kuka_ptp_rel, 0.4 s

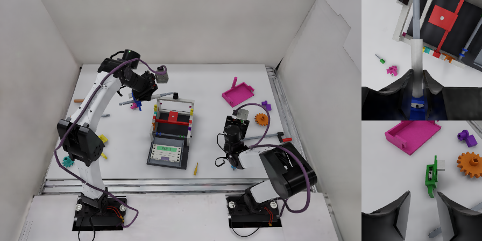R joints 22 84 18 48 41 9, 345 -276 83, 91 -33 -24, -33 -94 6, 38. L joints -21 111 116 -69 24 51, 397 111 224, 24 -53 -81, -96 -26 -12, 16. Camera -170 -14 946, 53 -1 -85, -1 -100 0

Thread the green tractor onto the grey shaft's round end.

R: PTP_REL {A1 -0.82, A2 7.30, A3 -0.50, A4 8.33, A5 -0.73, A6 -0.39}
R: GRIP(38.9)
L: GRIP(0.0)
